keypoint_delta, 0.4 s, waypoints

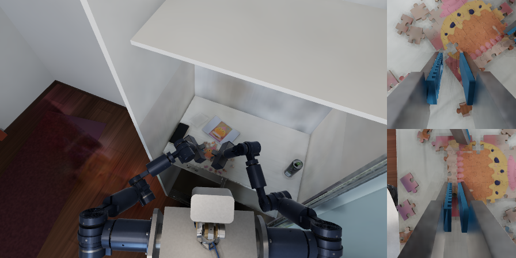R 106 1299 566, -41 88 22, 47 0 88, 7. L 48 1300 611, 41 87 26, 45 5 -89, 17. Camera 1326, -1 86 51, 100 1 0

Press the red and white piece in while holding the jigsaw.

R500500500503500506497500494 L499504501499499504503500496
